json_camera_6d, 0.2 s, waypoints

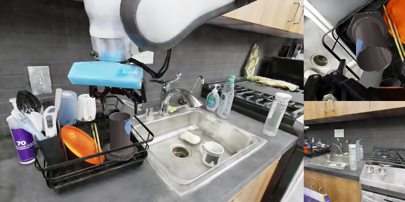R -89 29 470, -3 80 60, -99 -10 8, 89. Camera 408, 8 -93 -37
{"arm": {"position": [-0.089, 0.029, 0.470], "rotation": [-0.124, 0.592, -0.796, -0.992, -0.098, 0.082], "gripper": 0.089}}

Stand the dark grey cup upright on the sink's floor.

{"arm": {"position": [-0.095, 0.062, 0.491], "rotation": [-0.125, 0.590, -0.797, -0.991, -0.111, 0.073], "gripper": 0.089}}
